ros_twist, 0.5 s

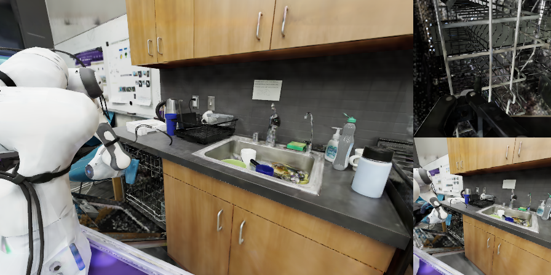R 648 312 -180, 94 -9 -34, -33 9 -94, 68. Camera -153 -410 319, 91 32 -28, 34 -94 2

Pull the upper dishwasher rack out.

twist: {linear: {x: 0.076, y: -0.006, z: -0.023}, angular: {x: 0.00, y: 0.00, z: 0.00}}
gripper: {position: 0.068}
